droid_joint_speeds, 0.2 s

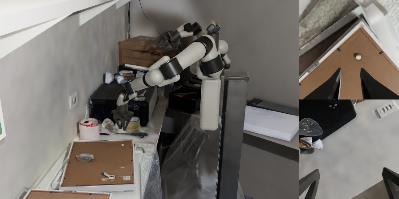R joints 47 68 126 -141 27 -41 -85, 279 -253 482, 78 4 -62, 29 86 43, 90. L joints -67 50 -82 -100 -12 12 -61, 423 168 143, 1 0 -100, -86 51 -1, 27. Camera 31 1790 905, 14 -93 -34, -99 -15 0

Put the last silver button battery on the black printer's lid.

[0.00, 0.00, 0.00, 0.00, 0.00, 0.00, 0.00, 0.01, 0.09, 0.04, 0.00, 0.10, -0.02, -0.08, 0.07, 0.69]
